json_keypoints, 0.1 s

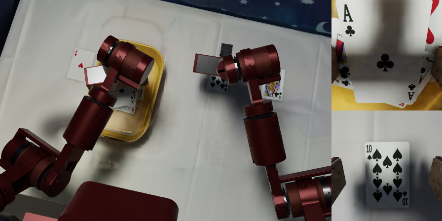R 533 -95 63, 35 2 -94, 6 -100 0, 65. L 426 144 34, 0 0 -100, 38 -93 0, 70. Camera 129 -41 1208, 22 5 -97, 22 -98 0
{"right": {"points": [491.0, -97.2, 175.9, 530.1, -52.7, 63.3, 535.1, -137.2, 63.4]}, "left": {"points": [426.0, 144.5, 153.7, 443.2, 102.5, 33.8, 408.8, 186.2, 33.7]}}

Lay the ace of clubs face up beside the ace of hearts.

{"right": {"points": [489.9, -96.8, 174.1, 529.1, -52.8, 61.5, 533.9, -136.2, 61.6]}, "left": {"points": [426.2, 144.6, 150.0, 442.6, 103.8, 30.1, 409.4, 184.8, 29.9]}}
